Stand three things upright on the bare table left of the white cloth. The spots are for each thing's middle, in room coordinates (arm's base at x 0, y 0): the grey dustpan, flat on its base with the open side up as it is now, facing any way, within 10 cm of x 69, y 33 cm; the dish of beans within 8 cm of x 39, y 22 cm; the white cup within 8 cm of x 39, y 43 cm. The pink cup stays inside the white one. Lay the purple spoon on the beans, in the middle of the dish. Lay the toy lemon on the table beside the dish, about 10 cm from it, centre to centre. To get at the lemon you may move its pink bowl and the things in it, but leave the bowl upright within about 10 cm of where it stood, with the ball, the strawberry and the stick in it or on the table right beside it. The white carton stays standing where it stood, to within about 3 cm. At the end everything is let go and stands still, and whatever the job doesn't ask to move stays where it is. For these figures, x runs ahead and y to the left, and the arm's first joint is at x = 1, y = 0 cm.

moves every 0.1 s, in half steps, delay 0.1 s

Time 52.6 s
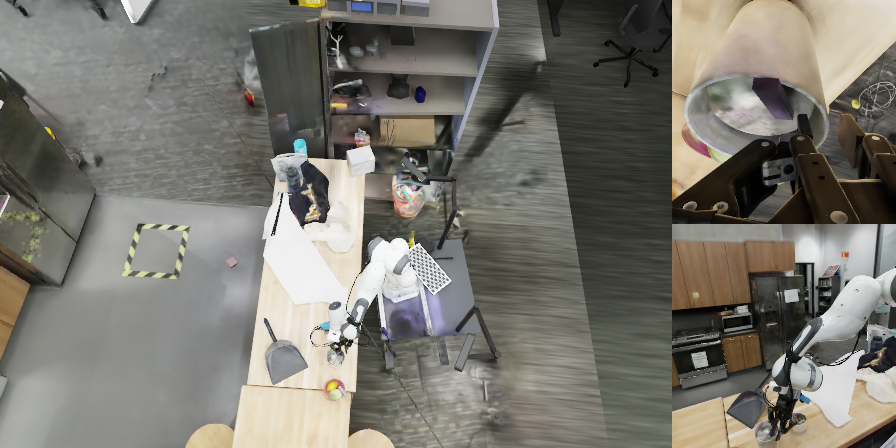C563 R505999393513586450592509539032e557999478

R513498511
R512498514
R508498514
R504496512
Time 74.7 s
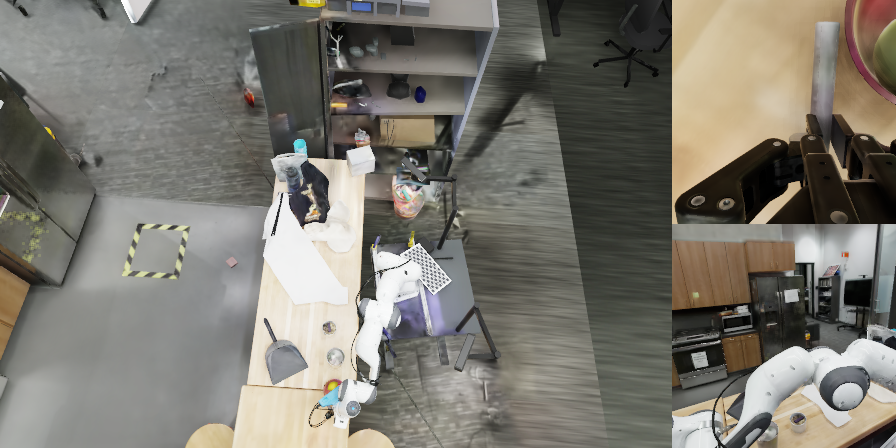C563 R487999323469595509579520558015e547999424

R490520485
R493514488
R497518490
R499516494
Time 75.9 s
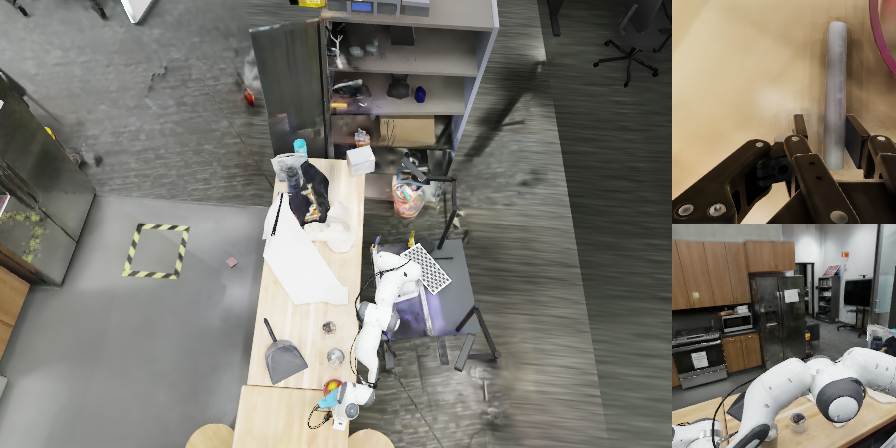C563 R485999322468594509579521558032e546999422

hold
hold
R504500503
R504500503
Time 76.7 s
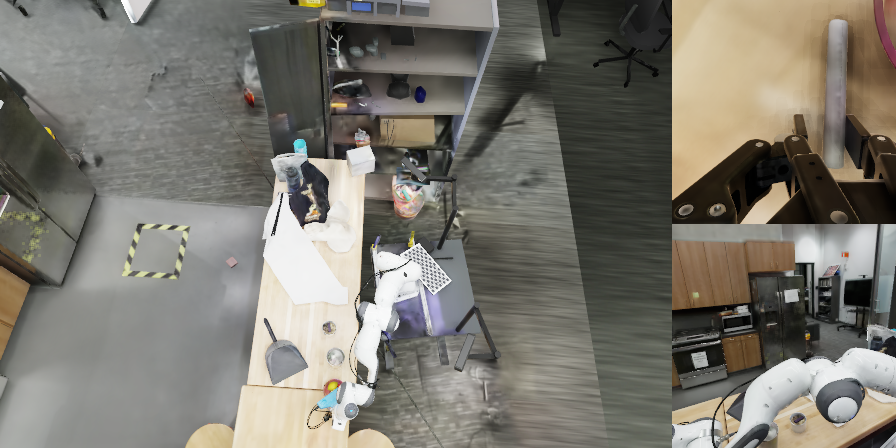C563 R485999321469595508580521557032e546999422

R505500502
R505500502
R505500502
R513468500
R523438497
R535398497
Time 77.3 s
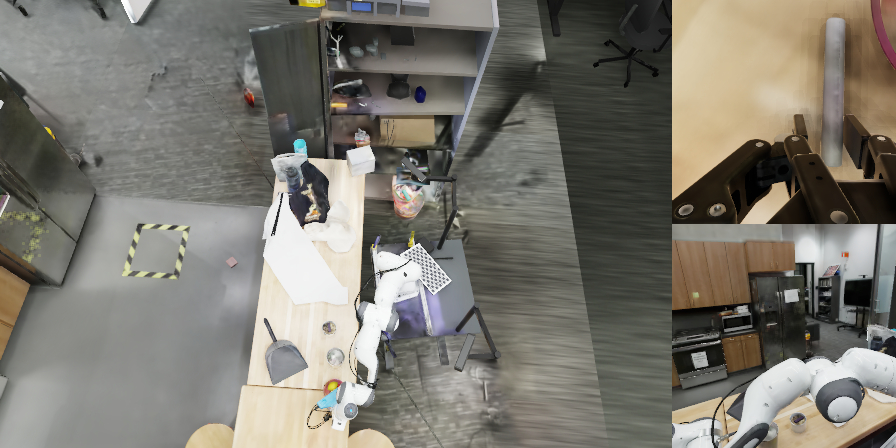C563 R487999321471595508580520557032e546999422

R539364502
R547346532497496504500
R551344566496496502500
R555372616494496501540
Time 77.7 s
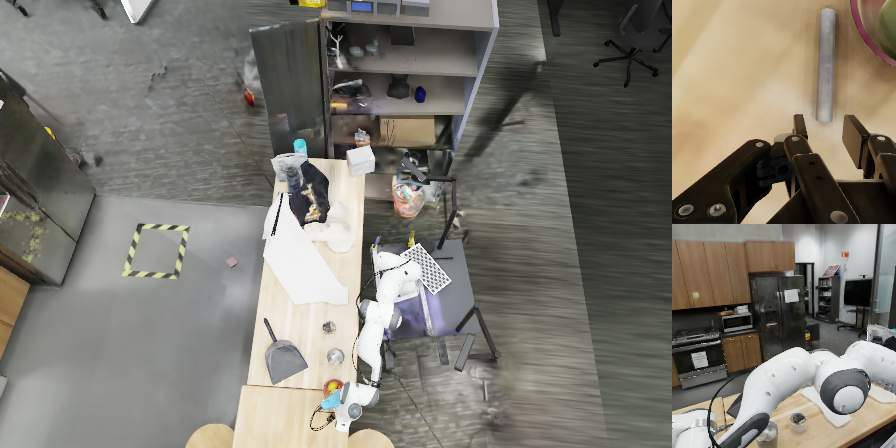C563 R492999319470595506579521557032e549999426

R559398652489496501540
R549458658490498503536
R539518665496500502527
R520572639501500502518
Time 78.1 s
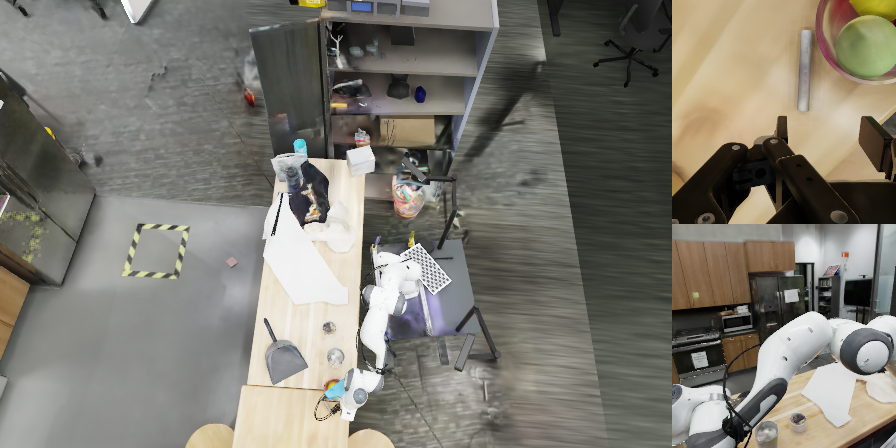C563 R498999331471596500578524557063e552999435

R499582591500500504509
R490550553498500505500
R487516527497500506500
R489494513495500507500
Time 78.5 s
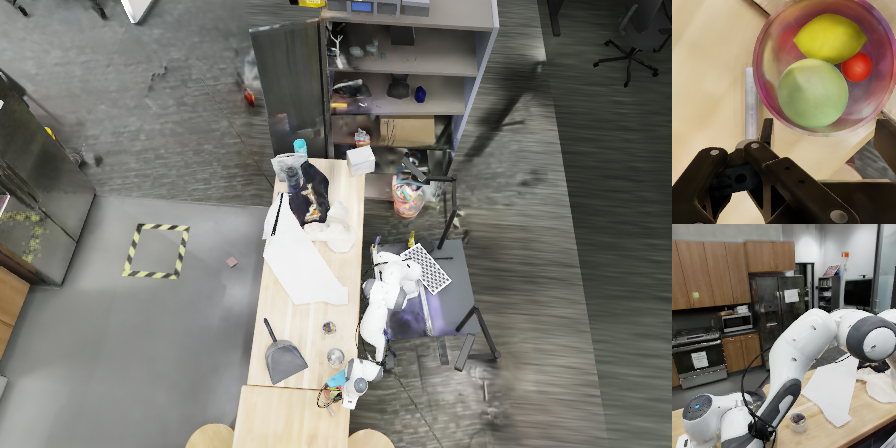C563 R499999341473596501579522558072e552999438

R488486507496500509500
R489486508496500509500
R487486509498500508500
R491488512497500506500
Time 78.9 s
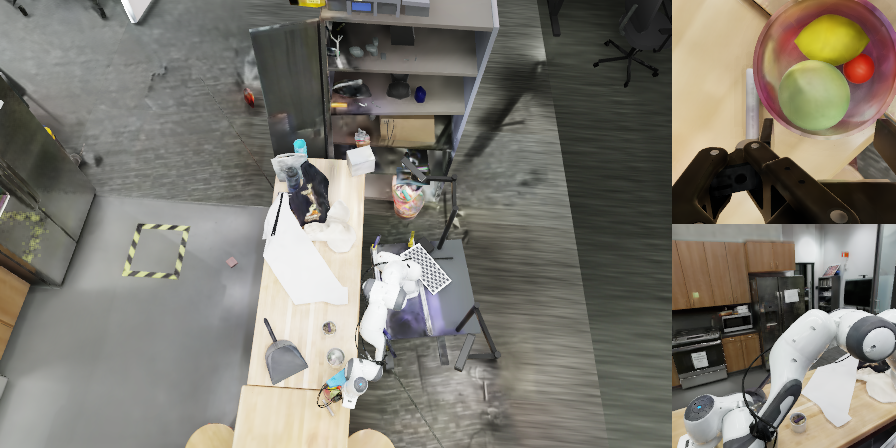C563 R498999341471596500578524558072e552999439

R495488512
R500490509
R503494505
R504496503
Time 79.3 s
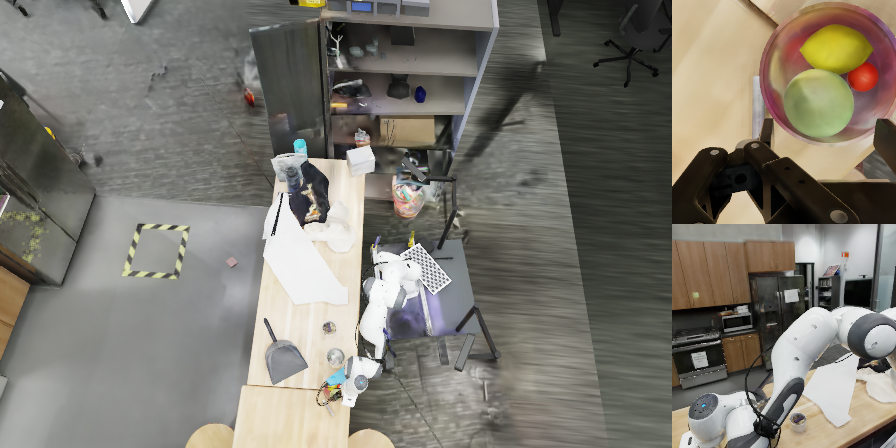C563 R497999342469595499578526557072e553999440

hold
hold
R498504496
R498504496
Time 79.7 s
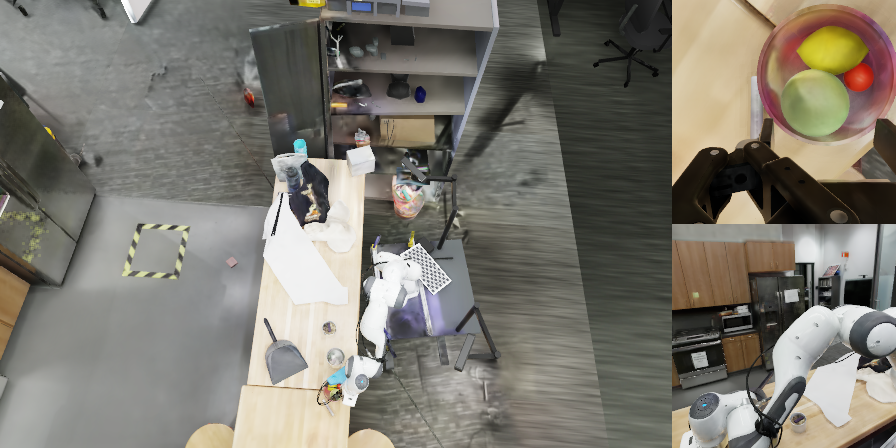C563 R498999343469595499578526557072e553999440

R498504496
R498504496
R498504496
R500504496
R500504496
R500504496
R498504496
R498504496
R498502496
R498502496
R498500496
R498500496
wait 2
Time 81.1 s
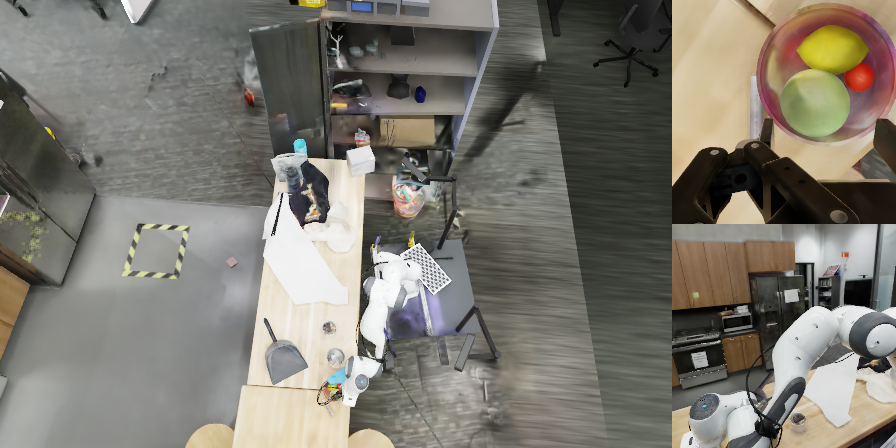C563 R498999342469595499578526557072e553999440

hold
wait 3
R492516506498492496500
R481532510496486493500
R479542511495484491500
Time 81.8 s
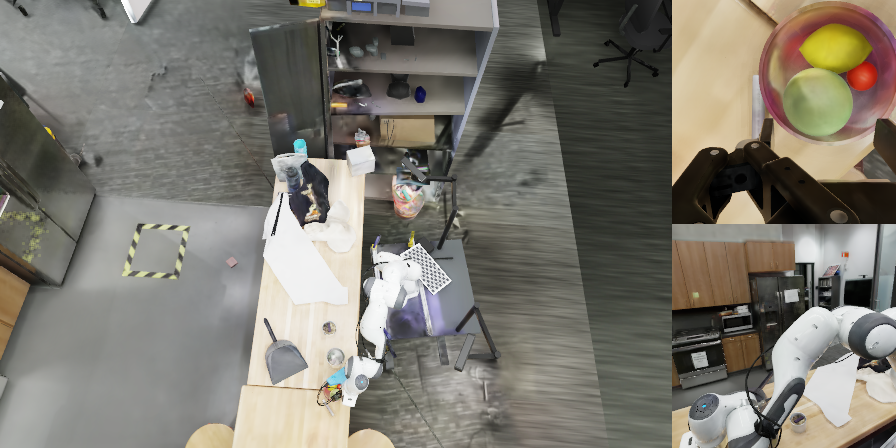C563 R497999342469595498577526558072e552999440

R481544515497484490500
R491540512497488490500
R501534506498492492500
R506530503499494494500
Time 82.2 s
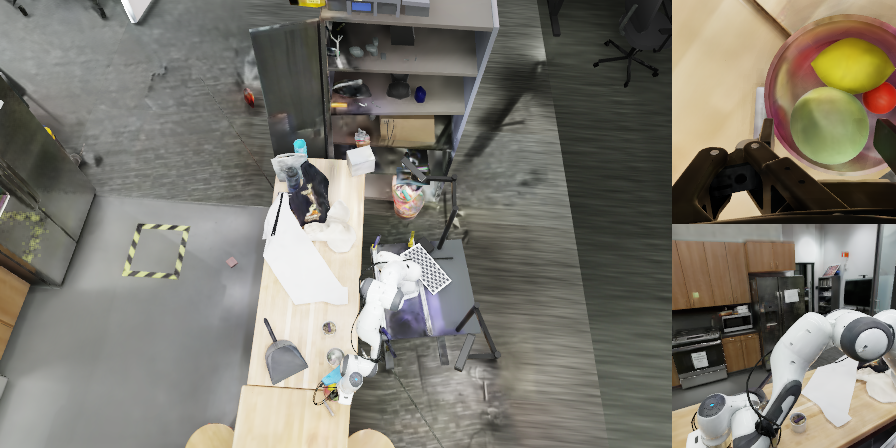C563 R492999344471596495575526561072e549999439

R509528500499494494500
R505528497499494494500
R501528497497496495500
R498520496498496496500
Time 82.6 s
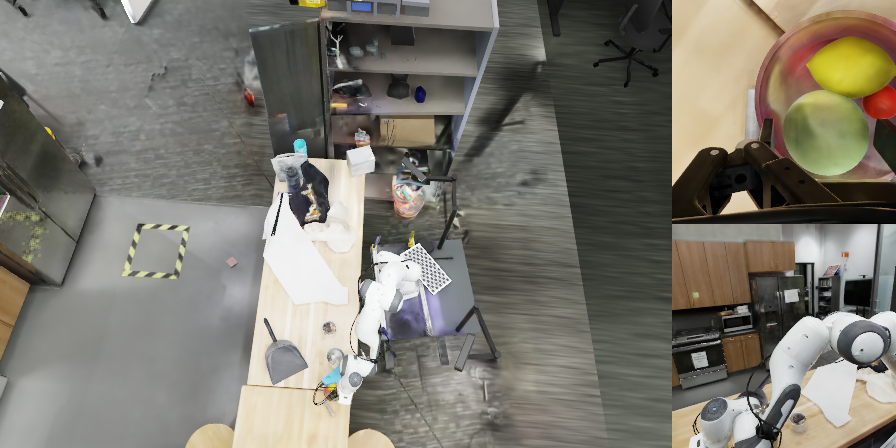C563 R493999344472596495574525562072e548999438

R498512496
R499504498
hold
R501496497498496496460
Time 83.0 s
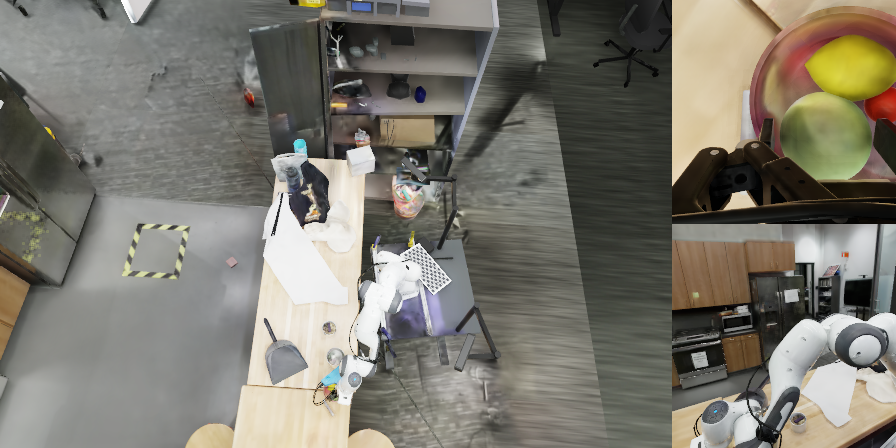C563 R492999344472596495574525562072e547999437

R502496499500496496460
R503496501500498496460
R504498500500500496460
R505498502499500498460
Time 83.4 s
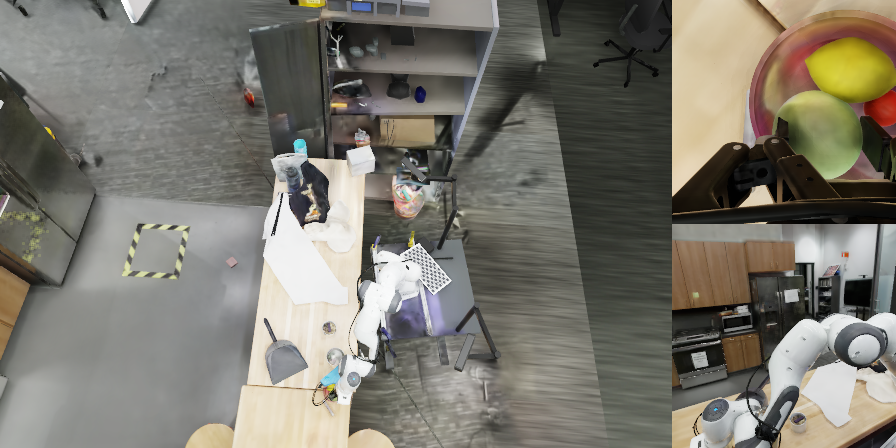C563 R492999343473596494574525563053e547999437

R507498501499500498460
R507498501499500498460
R507498501
R505498502
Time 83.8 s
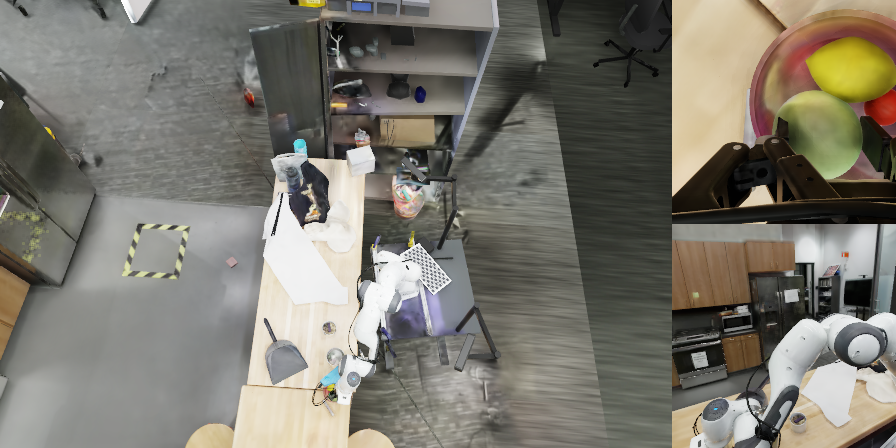C563 R492999343473596494574525563053e547999437

R504498503
R502498504
R502498504
R502498504
R502498504
R502498504
R502498504
R502498504
R502498504
R502498504
hold
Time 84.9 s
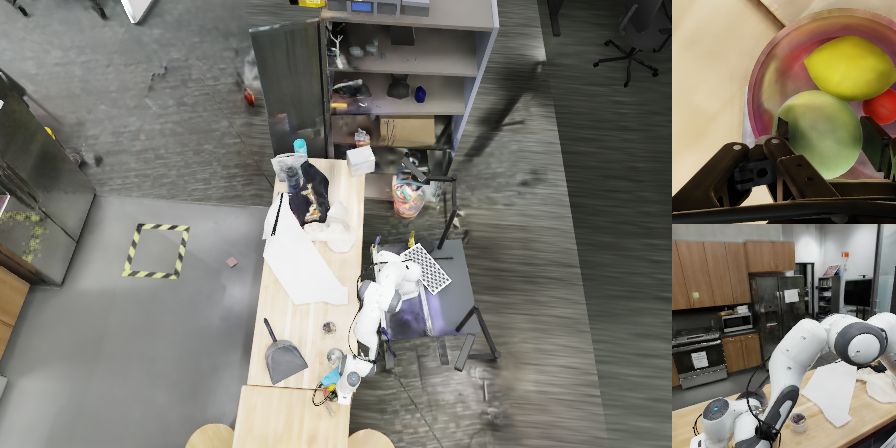C563 R493999343474596493574524563053e547999438

hold
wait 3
R503480501
R508458502
R511430503
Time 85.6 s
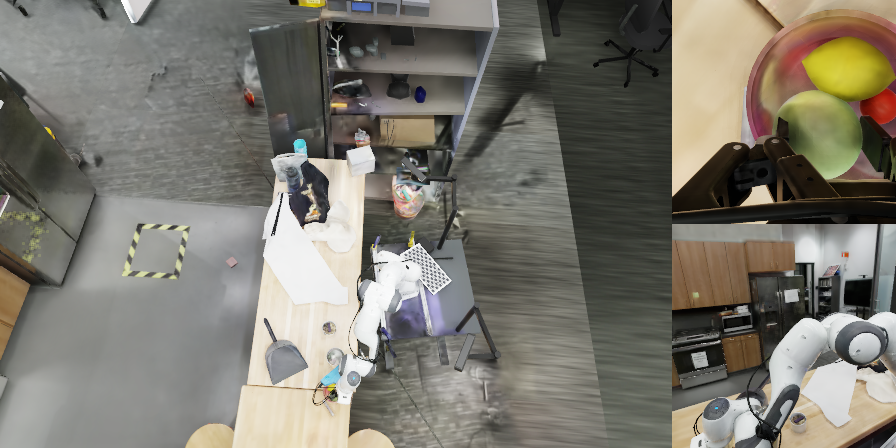C563 R493999343474596493574525563053e547999439

R510410506
R505404509504508498490
R497406511503516496490
R483438511499534494490
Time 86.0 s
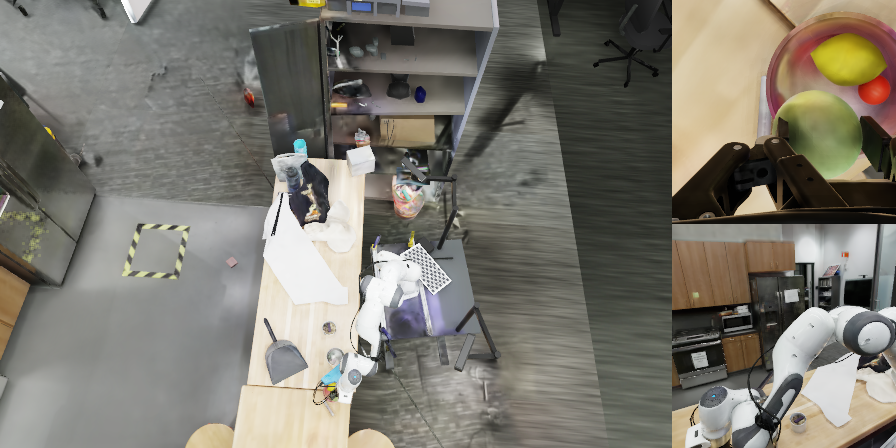C563 R494999343474596492575525561053e549999442

R472468508495548491490
R462492505493564490490
R453506501492572489490
R449510493492576489490
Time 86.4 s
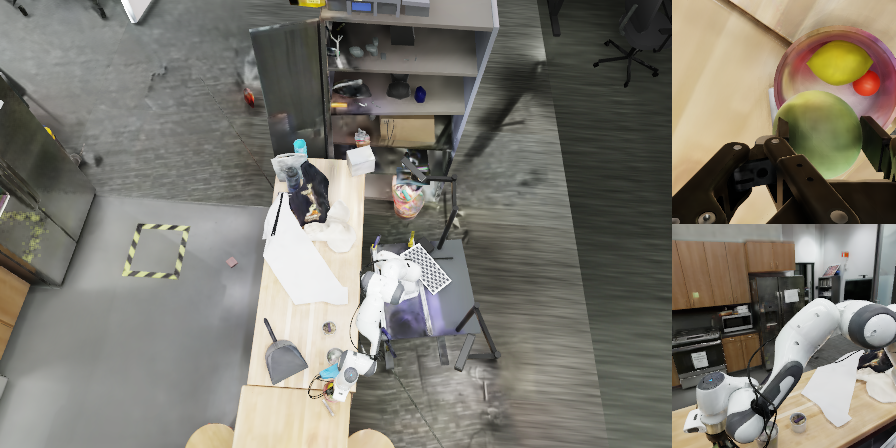C563 R491999345478597494589522539053e549999445

R445512486492578489490
R445514482492580489490
R444516480492580489490
R444516480492580489490
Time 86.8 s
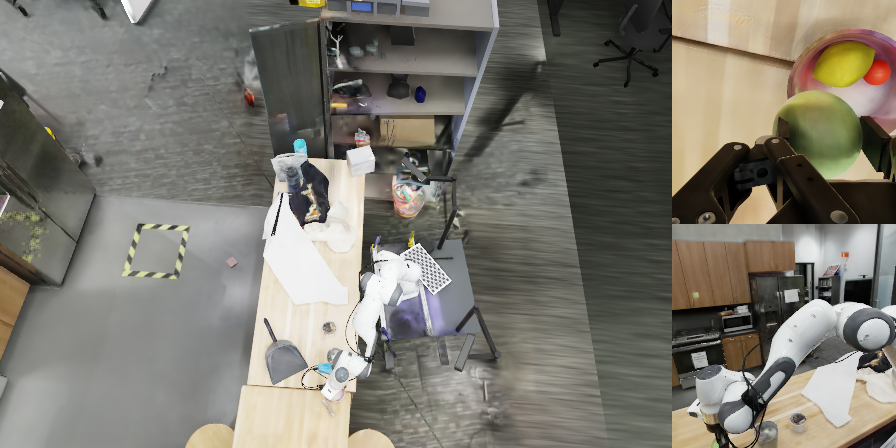C563 R484999346484599495599516502053e547999443

R444516480492580489490
R444516480492580489490
R444516480492580489490
R444516480492580489490
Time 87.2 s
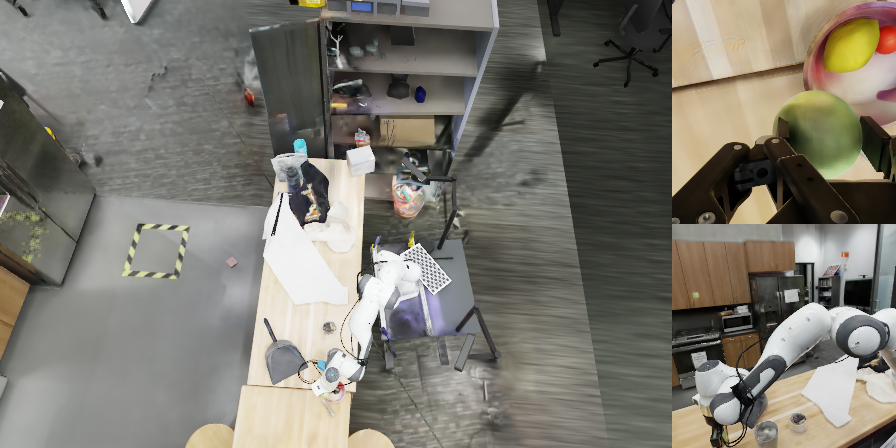C563 R478999345489599494593508464053e545999441

R445516482492578489490
R445518482493576488490
R448520483493574488490
R457558484497558490490
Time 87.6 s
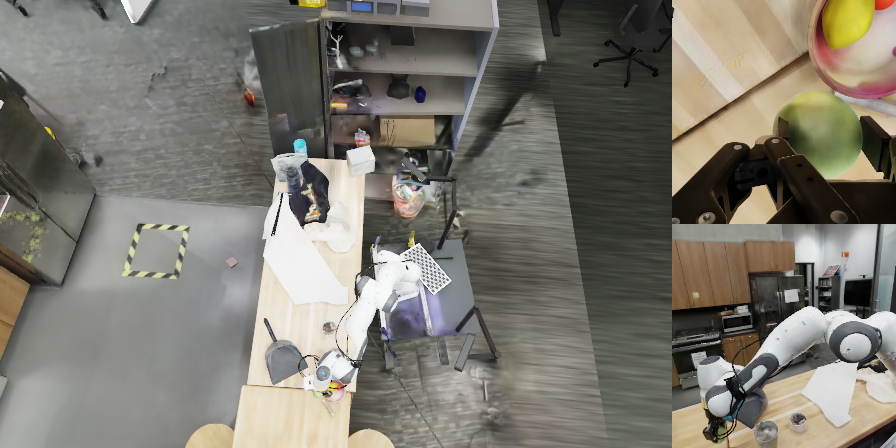C563 R471999344494599491574499432053e542999440

R466596484500542496490
R478610485502526499490
R483610482503516501490
R485586481501510502490
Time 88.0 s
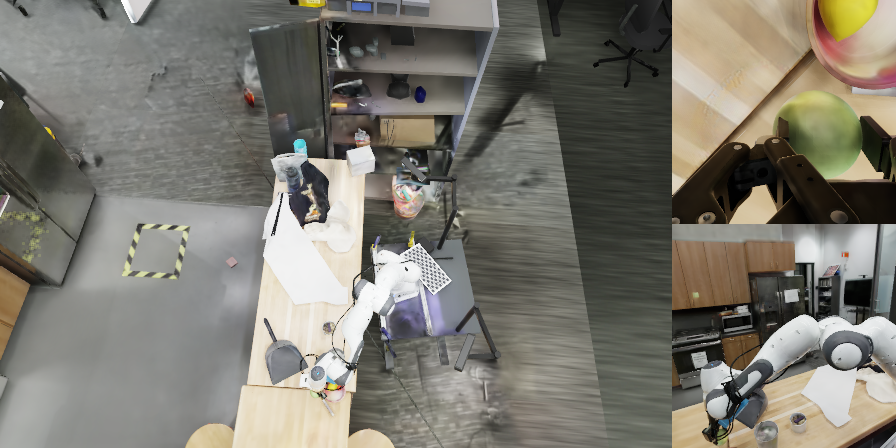C563 R469999345496600491562496422053e539999437

R485562481502508504490
R485546481502506504490
R486540483502506504490
R486532483499506503490
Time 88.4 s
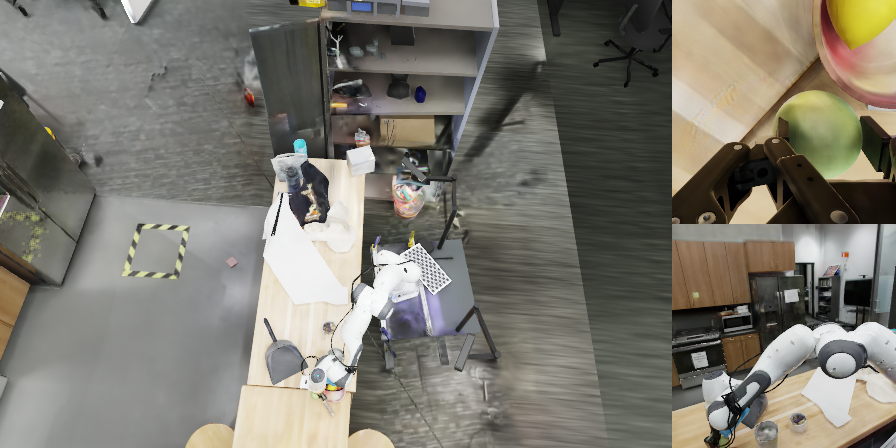C563 R469999345496600492562496421053e538999435

R486526483499506503490
R487520484
R488516486
R490514485502504504519
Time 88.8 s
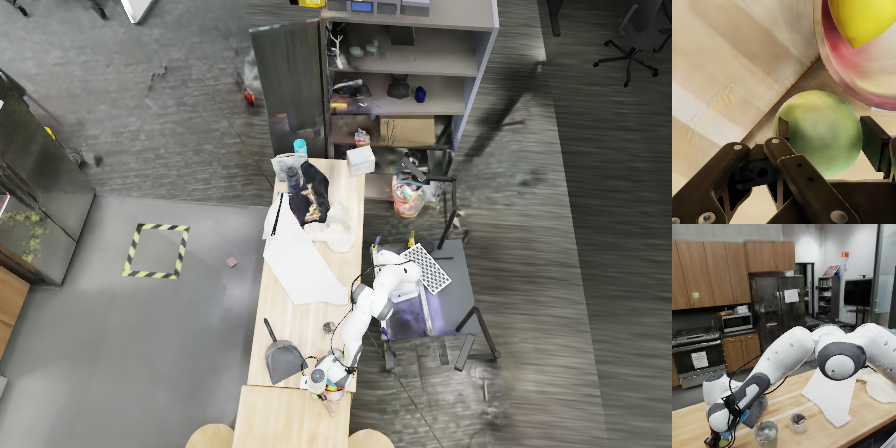C563 R469999344496600491561496421053e538999434

R490514485502504504519
R491514487502504504519
R494512492504502503512
R494506497
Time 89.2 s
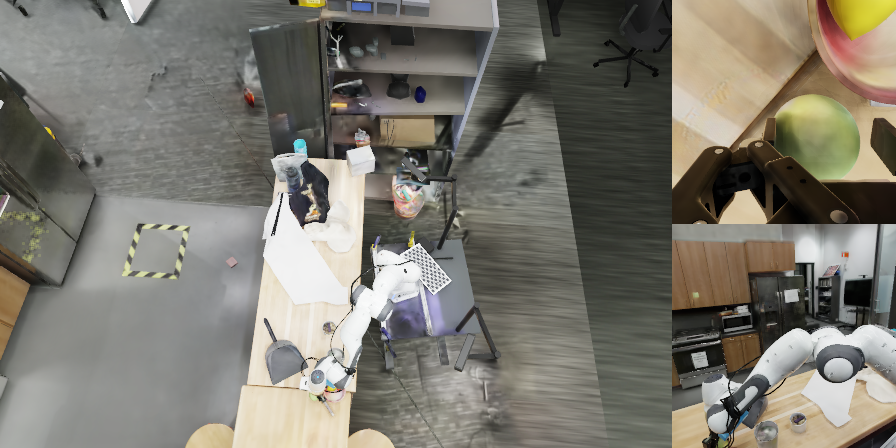C563 R468999343495599491560496420072e538999433

hold
R500494504
R501494506
R502494508
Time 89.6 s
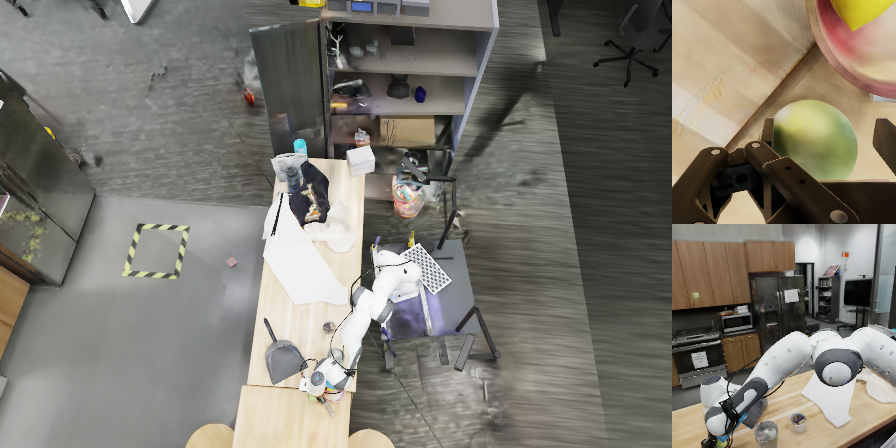C563 R467999342494599491560497420072e538999433

R502496508
R501496506
R503496505
R502496504
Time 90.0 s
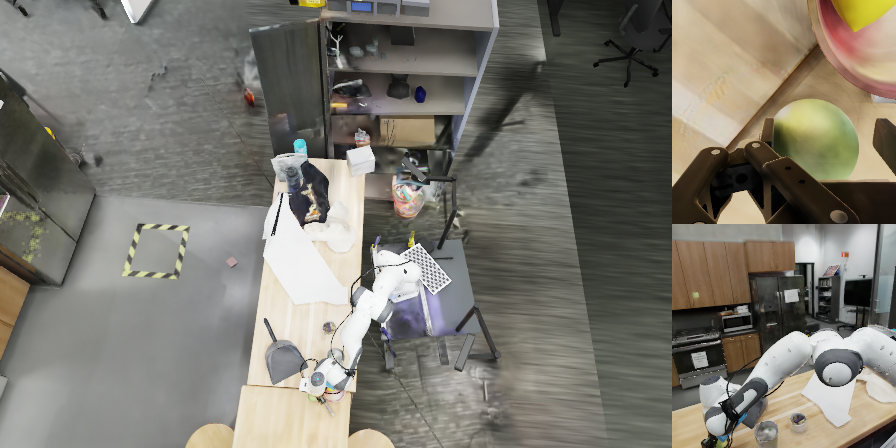C563 R467999342494600492560498420072e538999432

R502496504
R504496503
R504496503
R504496503
R504498503
R504498503
R504500503
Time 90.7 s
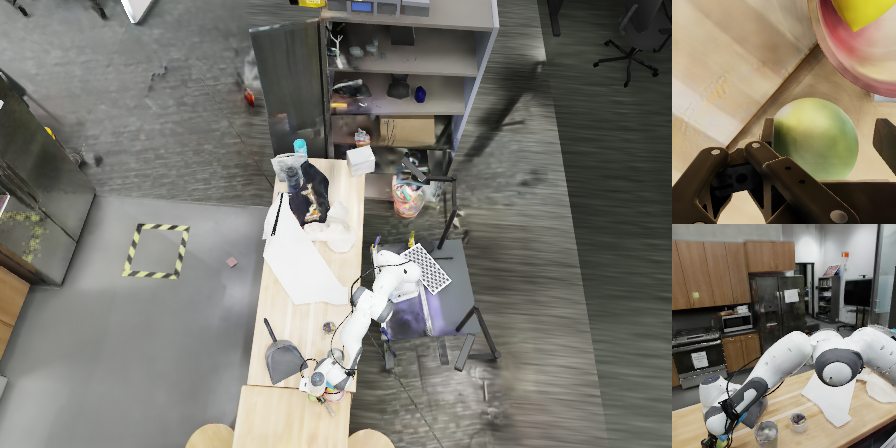C563 R467999342494600492560498420072e538999433

R502502504
R504502503
hold
hold
hold
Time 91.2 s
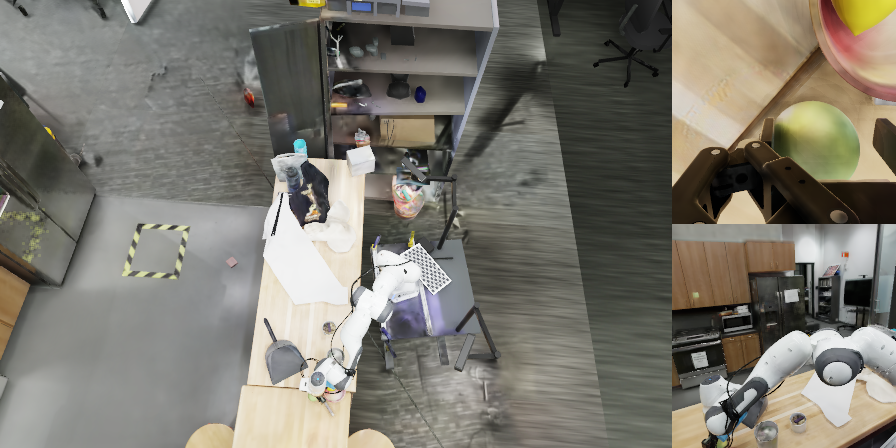C563 R467999343494600493560498420072e538999433

hold
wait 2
R501468502
R502436504
R512400509499500498500
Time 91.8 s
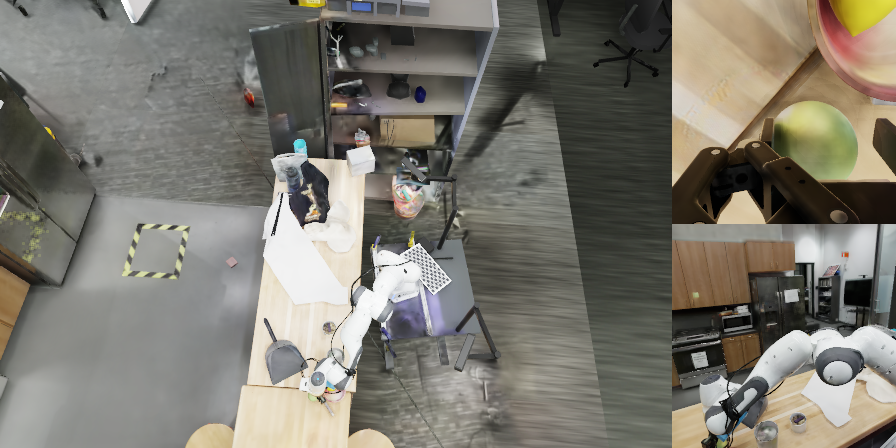C563 R467999342494599492560497420072e539999434

R522378515500502496500
R564384527498504488480
R600400535496508480480
R622452537496508475484
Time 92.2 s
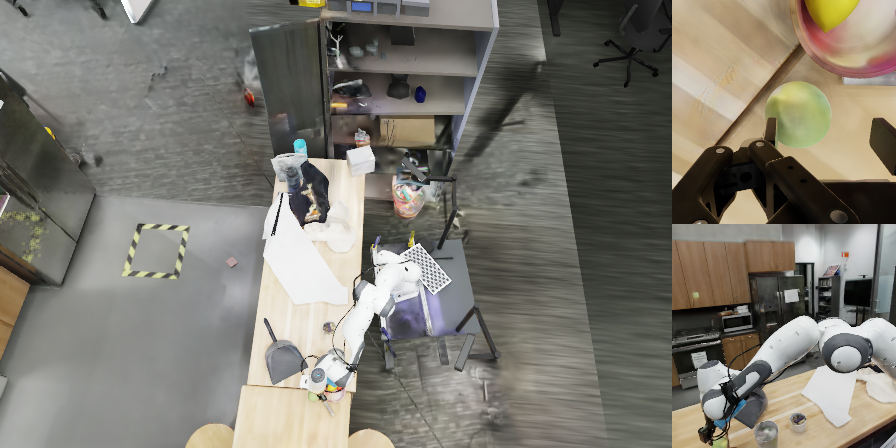C563 R472999343497600491559495419058e542999438

R627498534495508473494
R595540524496508480500
R559566512495506487500
R523556501494506494500
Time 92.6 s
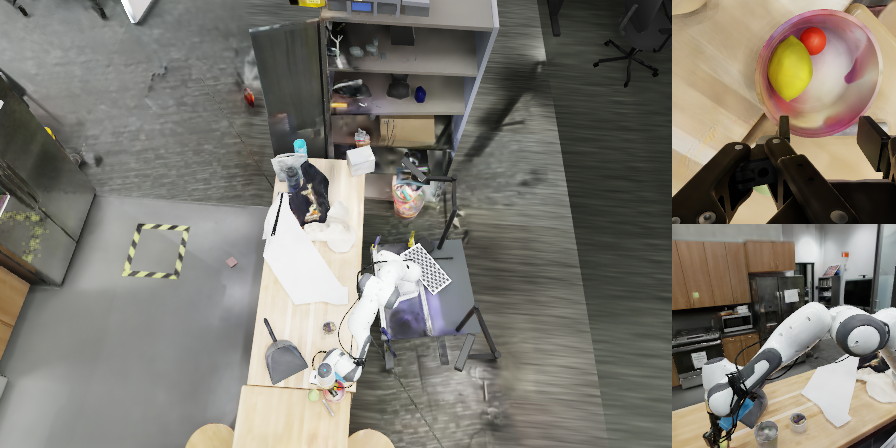C563 R488999348506599491556489418052e545999443

R506536494495504496500
R497518486495504498500
R492508481495504498500
R492506481495504498500
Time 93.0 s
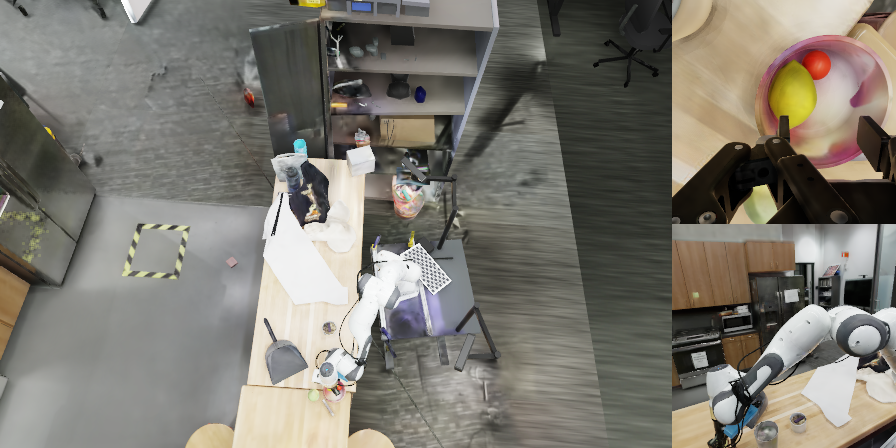C563 R490999350507599491556489418052e546999442

R494506480495504498500
R493506483495502498500
R492506486
R492506489
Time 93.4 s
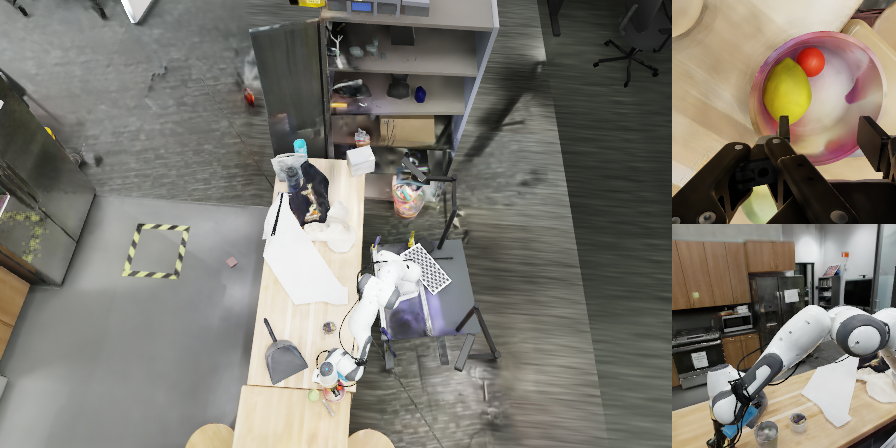C563 R490999348508599489554487417052e545999442

R494504492
R494502497
R496500500
hold
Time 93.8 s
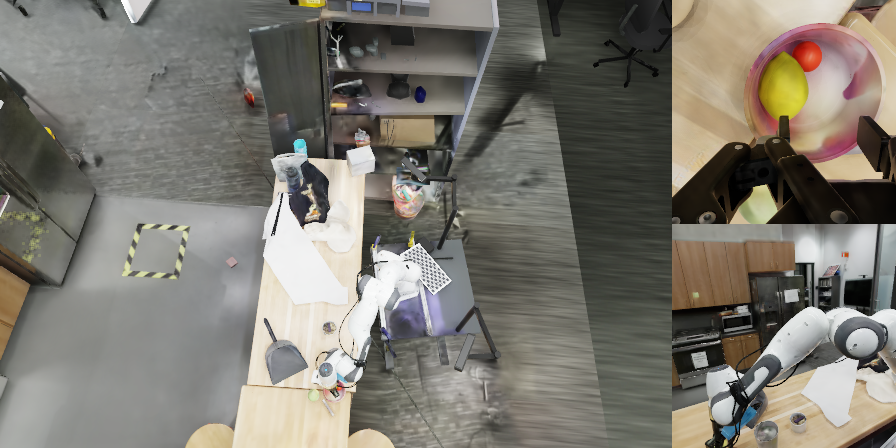C563 R489999347508599488554486417052e545999441

hold
hold
hold
hold
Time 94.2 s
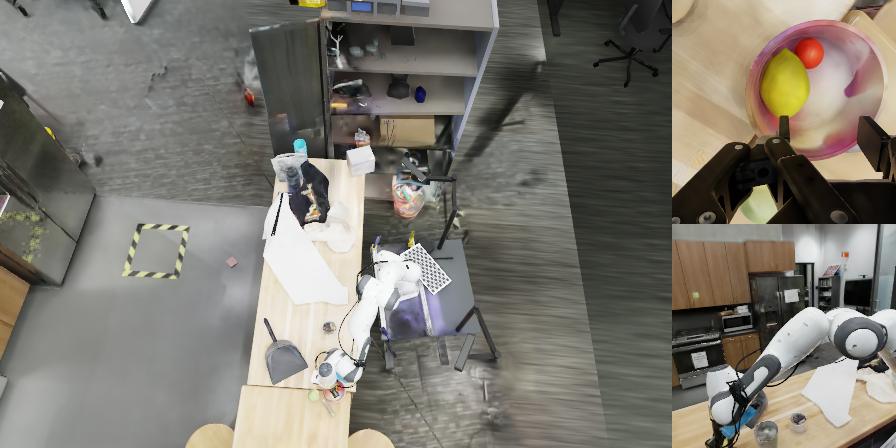C563 R488999347507599488555486417052e545999441

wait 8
R510514510500508500500
R518528517500514500500
R518536517500514500500
R514538513501512502500
R506534506499510503500
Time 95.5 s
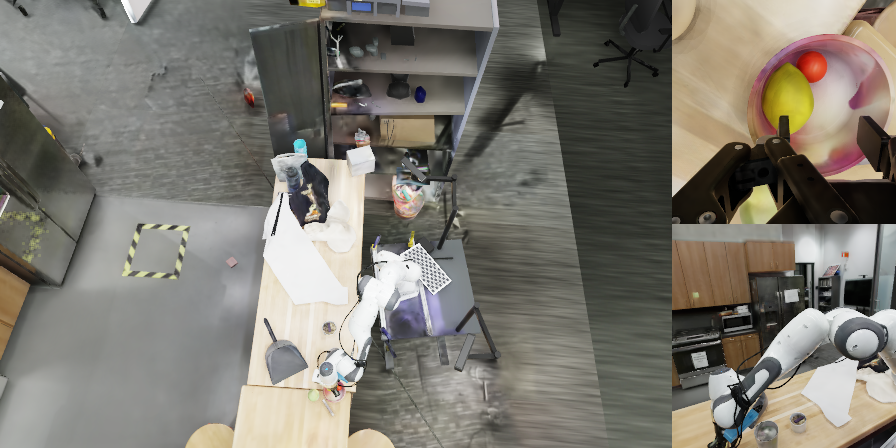C563 R491999349509599489552486416052e545999441

R500534500497508504500
R497534495497508504500
R498534492497506504500
R503526485499506503500
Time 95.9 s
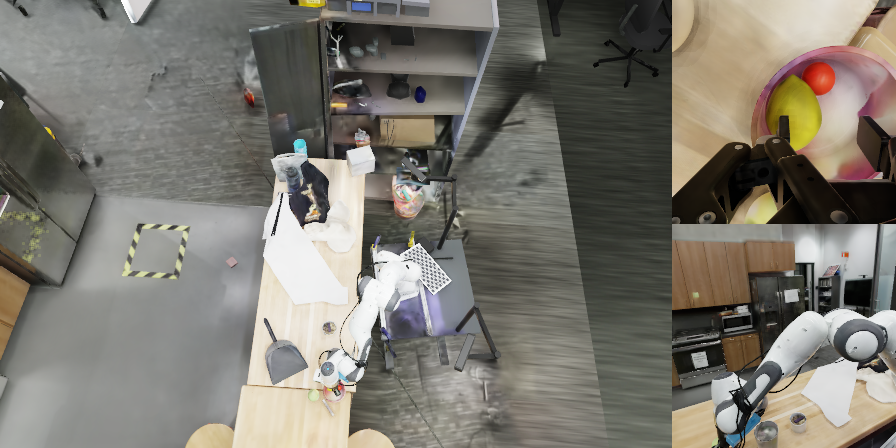C563 R491999350508599489551486415052e546999440

R506518477498506501500
R509512470
R510512467
R511514465
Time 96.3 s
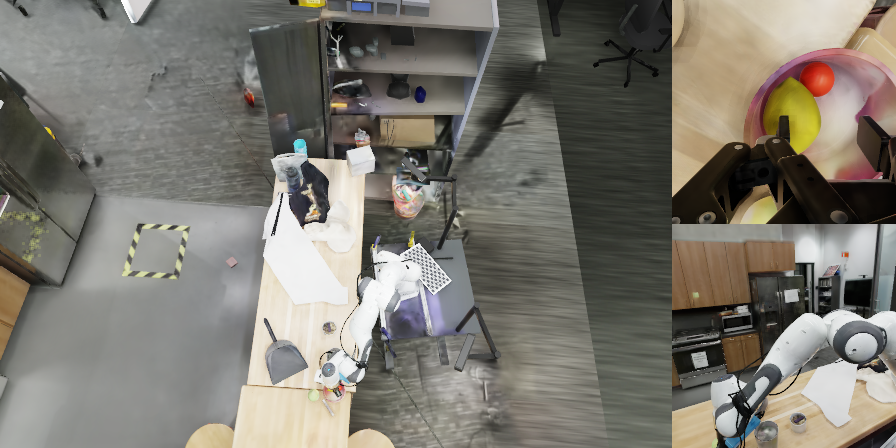C563 R493999348508599489550486415052e546999439

R511514465
R509514466
R510512467
R506502477
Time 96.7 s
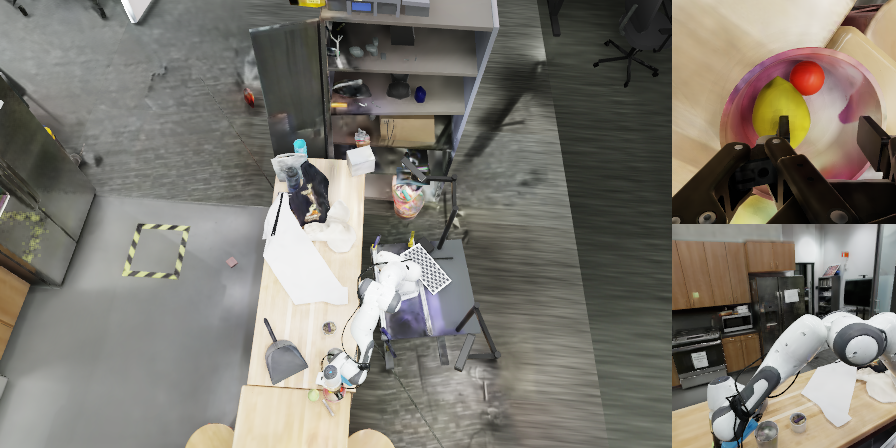C563 R495999345507599488550486415052e547999438

R500490484
R486476499
R473462510
R463452520
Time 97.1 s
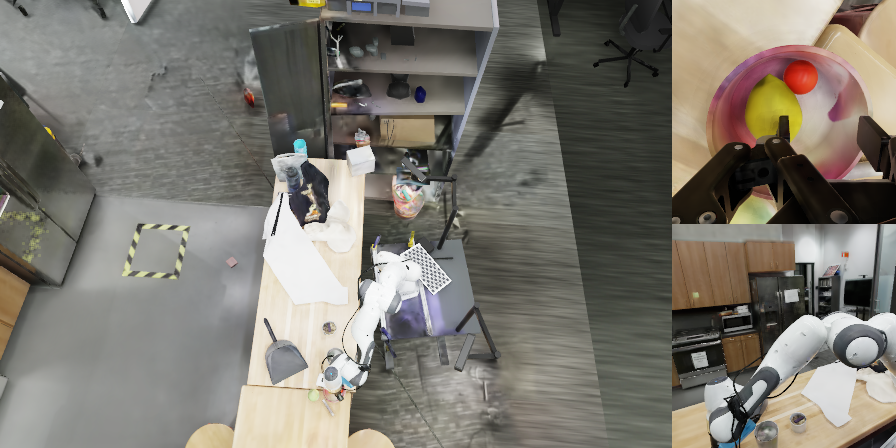C563 R494999344507599488550486415052e547999438

R459446529
R469456523
R482470517
R492484511
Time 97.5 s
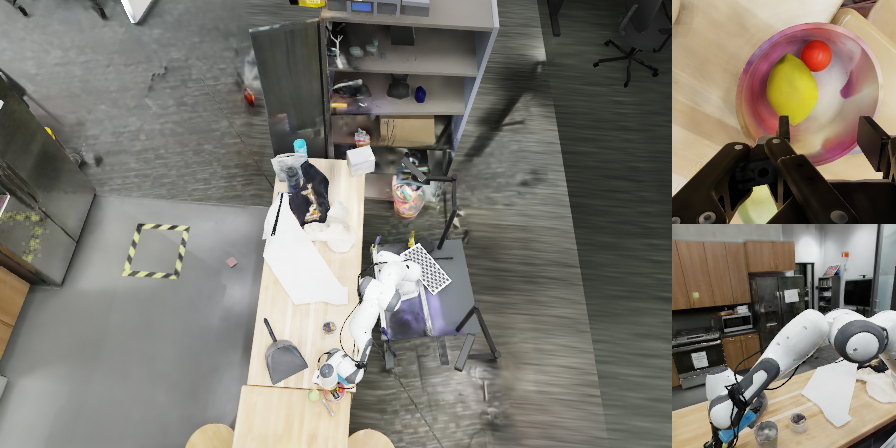C563 R489999346507599488548486413052e546999440

R499494507
R501496506
R501496506
R501496506
R500496504
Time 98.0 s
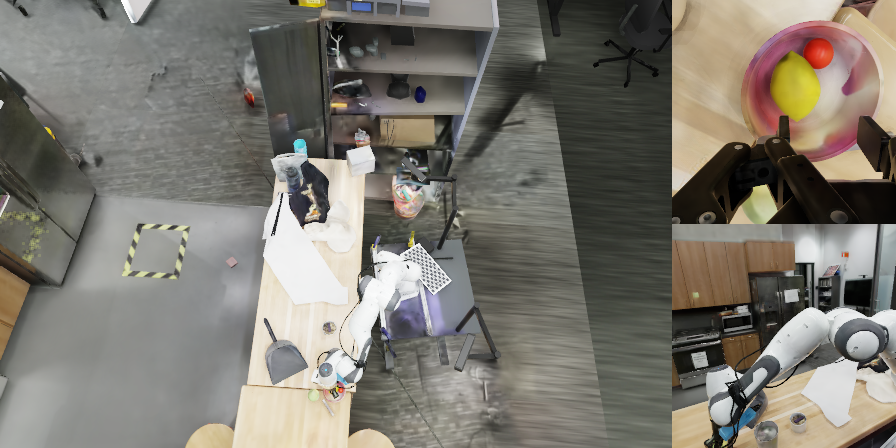C563 R489999346508599488548486413052e546999441

R500498504
R500498504
R500500504
hold
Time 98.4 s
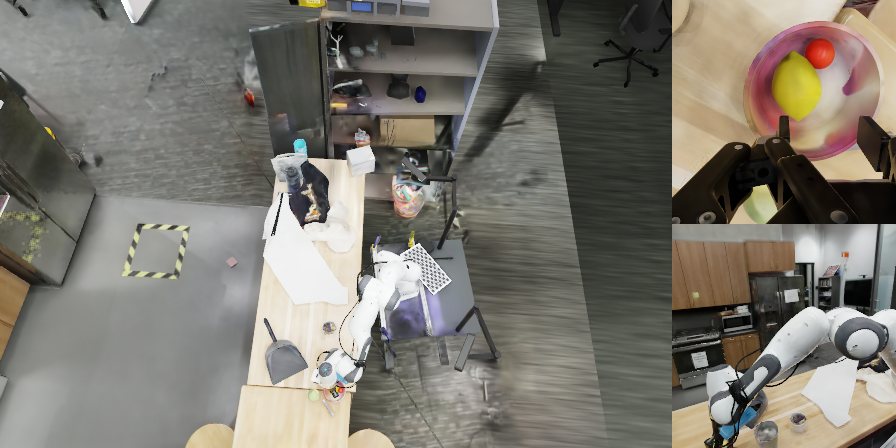C563 R489999347508599488549486414052e546999441

hold
hold
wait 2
R505516504506494506500
R508530511513488511500
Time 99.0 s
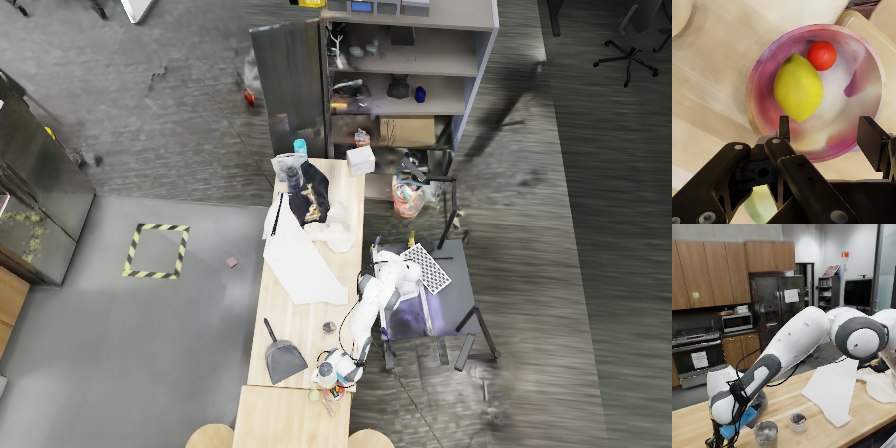C563 R489999348507599489549487414052e546999441

R512542514518486513500
R513548511519486515500
R506548503516492512500
R500546500512496509500
